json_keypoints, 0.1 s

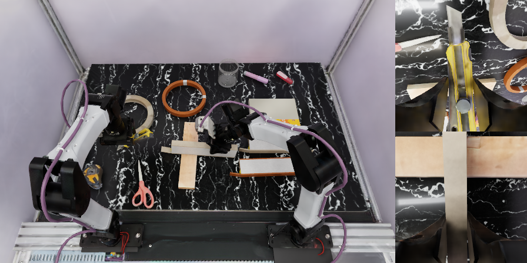R 300 -25 54, 2 70 -72, 100 -4 -1, 22. L 295 253 135, 15 10 -98, 99 5 16, 35. Camera -174 7 949, 52 2 -85, 1 -100 -2
{"right": {"points": [298.0, -108.8, 140.0, 279.0, -24.3, 54.3, 320.9, -25.8, 53.7]}, "left": {"points": [276.9, 241.8, 252.9, 322.5, 254.9, 139.2, 267.8, 252.0, 130.5]}}

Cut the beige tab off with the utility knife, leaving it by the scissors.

{"right": {"points": [298.1, -108.8, 140.0, 290.1, -24.7, 54.2, 310.1, -25.4, 53.9]}, "left": {"points": [265.8, 240.7, 273.5, 317.6, 224.6, 166.0, 299.0, 224.6, 158.9]}}
